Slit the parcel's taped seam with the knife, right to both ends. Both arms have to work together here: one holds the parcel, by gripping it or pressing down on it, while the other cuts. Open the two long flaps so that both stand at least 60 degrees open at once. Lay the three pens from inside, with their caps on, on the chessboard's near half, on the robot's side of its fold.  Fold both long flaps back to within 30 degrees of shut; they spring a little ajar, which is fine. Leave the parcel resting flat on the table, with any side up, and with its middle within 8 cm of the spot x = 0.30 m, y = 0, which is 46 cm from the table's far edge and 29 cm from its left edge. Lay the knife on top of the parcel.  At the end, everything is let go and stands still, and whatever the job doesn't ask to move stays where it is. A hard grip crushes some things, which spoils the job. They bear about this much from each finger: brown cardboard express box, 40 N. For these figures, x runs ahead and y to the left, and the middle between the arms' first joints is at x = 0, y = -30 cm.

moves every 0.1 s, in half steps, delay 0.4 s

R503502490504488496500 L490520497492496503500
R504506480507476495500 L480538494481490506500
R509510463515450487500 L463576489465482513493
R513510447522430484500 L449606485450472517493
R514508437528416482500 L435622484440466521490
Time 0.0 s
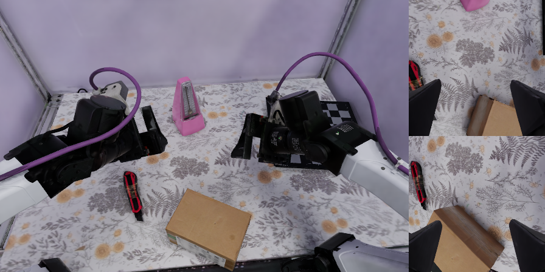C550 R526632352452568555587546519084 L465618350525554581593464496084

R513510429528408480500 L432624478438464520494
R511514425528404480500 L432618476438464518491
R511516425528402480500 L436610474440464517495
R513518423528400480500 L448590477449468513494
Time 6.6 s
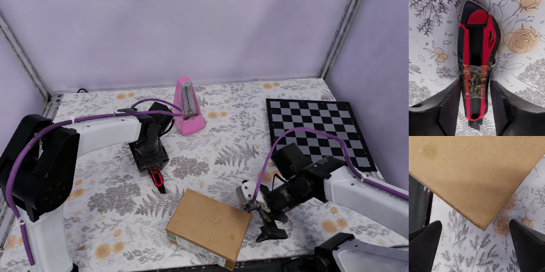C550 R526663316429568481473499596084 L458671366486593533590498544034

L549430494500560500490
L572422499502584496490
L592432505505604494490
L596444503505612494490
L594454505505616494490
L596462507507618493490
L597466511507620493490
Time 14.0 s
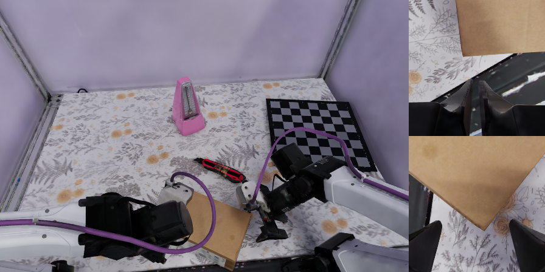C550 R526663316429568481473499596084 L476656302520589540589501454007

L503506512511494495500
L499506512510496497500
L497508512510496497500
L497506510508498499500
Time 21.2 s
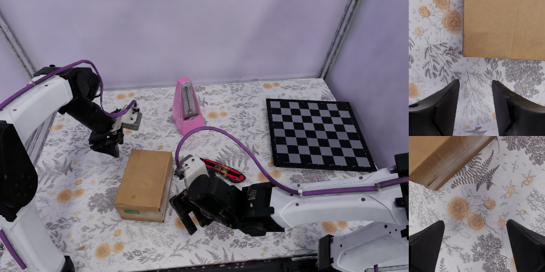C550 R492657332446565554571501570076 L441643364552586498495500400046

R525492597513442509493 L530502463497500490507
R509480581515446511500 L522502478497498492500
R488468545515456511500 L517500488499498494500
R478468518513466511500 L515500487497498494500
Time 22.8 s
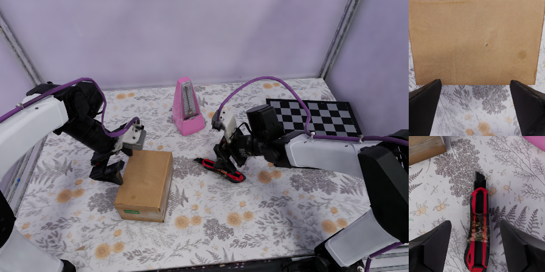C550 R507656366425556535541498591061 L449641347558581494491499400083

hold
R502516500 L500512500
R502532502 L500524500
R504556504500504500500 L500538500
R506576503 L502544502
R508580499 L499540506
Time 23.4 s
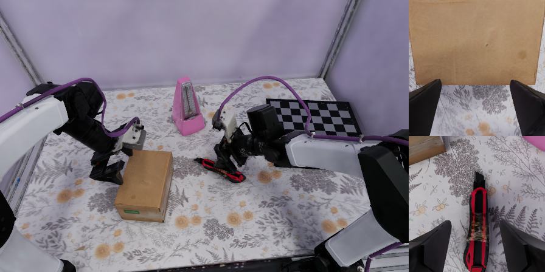C550 R507656366425556535542499591061 L449641347558581494491499400083

R506570499 L497534510
R502544502504504502500 L495530512
R502528504506504503500 L491534509
R502520502506504503500 L487542509
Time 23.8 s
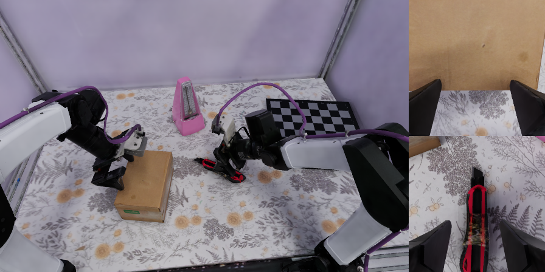C550 R508666367426558534542500591061 L449647345558581492491497400083

R504520498 L487552509
R507518495 L485556509
R507516493 L485560509497502506500
R507512493 L483560508497504510500
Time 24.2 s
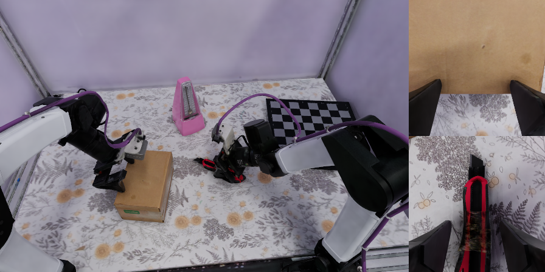C550 R507670368426557535542499591061 L449648345559580494492499400083

R509514491 L483560508499504512500
R509514491 L483560508499506512500
R509516489 L483560508499506512500
R509514491 L483560508497506512500
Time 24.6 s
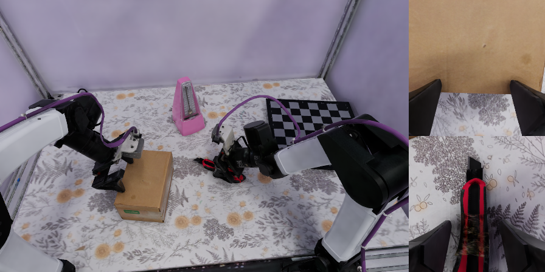C550 R507671369425555536542498591061 L449648345562578495494499400083

R505508494 L483560508497506512500
R502504498 L483560508497506512500
R502504498 L483560508497506512500
R502504498 L483560508497506512500
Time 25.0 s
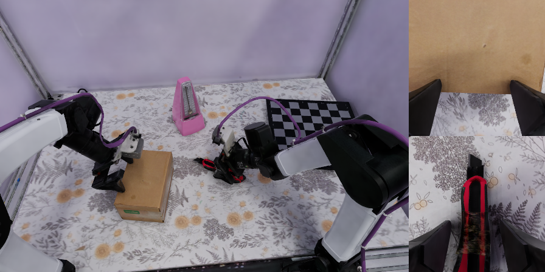C550 R508672367425556536543498590061 L449648345563578496494499400083

R502504498 L483560508497506512500
R502504498 L483560508497506512500
R502504498 L483560508497506512500
R502504498 L483560508497506512500
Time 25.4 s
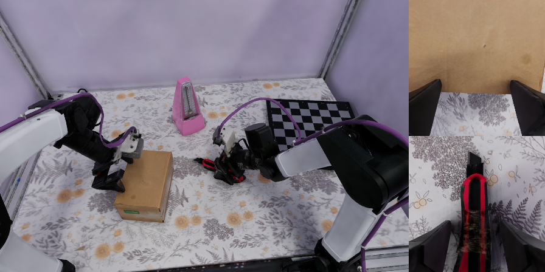C550 R508672368426556537543498590061 L449648345563578496494499400083

R502504498 L485560509497506512500
R502504498 L483560508497506512500
R500504496 L483560508497506512500
R500504496 L483560508497506512500
R500502498 L483560508497506512500
R502502498 L483560508497506512500
R502502498 L483560508497506512500
L483560508497506512500
R502502498 L485560509497506512500
L483560508497506512500
L483560508497506512500
L483560508497506512500
R500502498498500500490 L483560508497506512500
R500500500500500500490 L485560509497506512500
R500496500500500500460 L483560508497506512500
R500492500500500500460 L483560508497506512500
R500460500500500500460 L483560508497506512500
R500428498500498498465 L485560509497506512500
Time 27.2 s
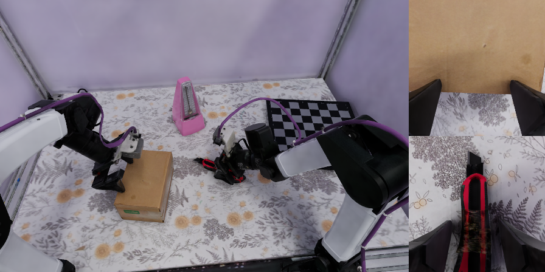C550 R508672368426556537544499590052 L449648345563578496494499400083

R486406483498506498465 L483560508497506512500
R466384477502512500465 L483560508497506512500
R437394460506524503490 L483560508497506512500
R421416444504534502490 L483560508497506512500
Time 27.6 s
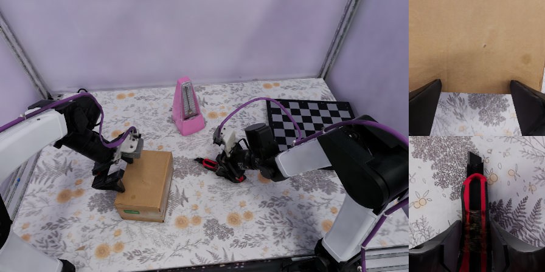C550 R509672366427558536545500589035 L449648345563578496494499400083

R428442451502538504490 L483560508497506512500
R445454469501540506490 L483560508497506512500
R470454501505536511490 L485560509497506512500
R480446522509528515490 L485560509497506512500
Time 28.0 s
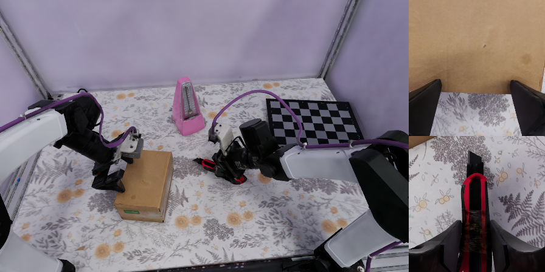C550 R504662358433563539549498587035 L449648345563578496494499400083

R479442528510518517490 L483560508497506512500
R474440526510508519490 L483560508497506512500
R470438521512504519490 L483560508497506512500
R466438521512502519490 L483560508497506512500
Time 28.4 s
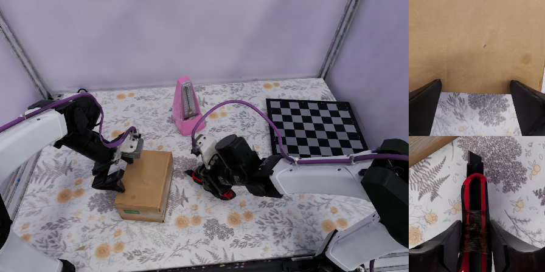C550 R501664351443568546560497580035 L449648345563578496494499400083

R468440519512502519490 L485562509497506512500
R472452516511500515490 L483560508497506512500
R481472508507498511490 L483560508497506512500
R489490505504498504490 L483560508497506512500
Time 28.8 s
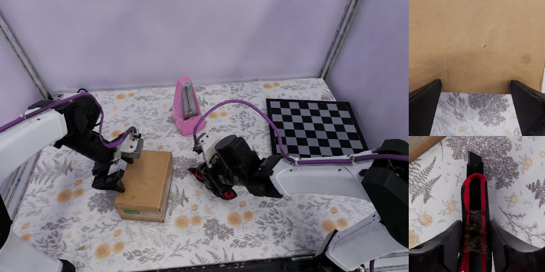C550 R501663352444567548564497577035 L449648345563578496494499400083

R494498501 L485560509497506512500
L483560508497506512500
L483560508497506512500
L483560508497506512500
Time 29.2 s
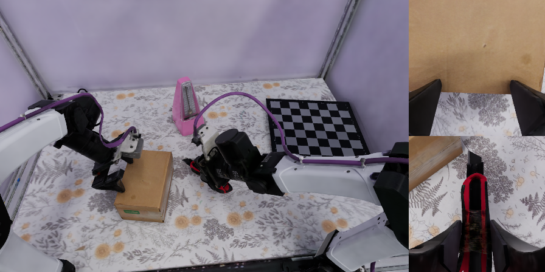C550 R498657354440561552564498577035 L449648345563578496494499400083

L483560508497506512500
R500504500 L483560508497506512500
R500504500 L483560508497506512500
R500504500 L483560508497506512500
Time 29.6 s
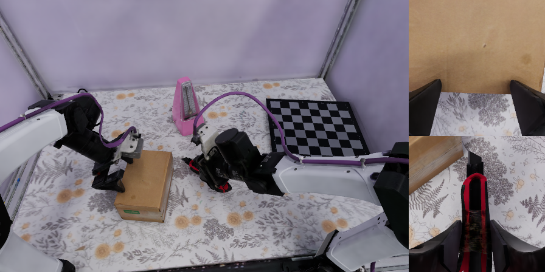C550 R497656354440561552564498577035 L449648345563578496494499400083

R502506500 L485560509497506512500
R502506500 L483560508497506512500
R502506500 L483560508499506512500
R502506500 L483560508497506512500
R502506500 L483560508497506514500
L483560508499506514500
L483560508499506514500
L483560508497506514500
L485560509497506514500
R496500500 L483560508499506514500
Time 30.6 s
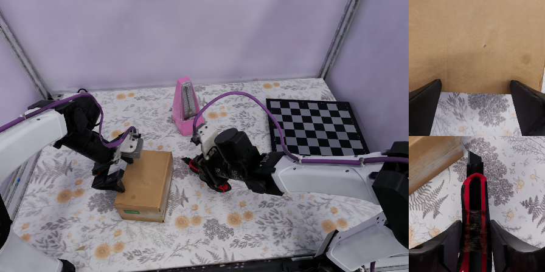C550 R497657354440561552564498577035 L449648345563578496494499400083

R492500501 L483560508499506514500
R484498504500502500490 L483560508497506514500
R473496506 L483560508497506514500
R471494505 L483560508499506514500
R474496504 L483560508499506514500
R480498504 L483560508499506514500
R482500502500506502490 L485560509499506514500
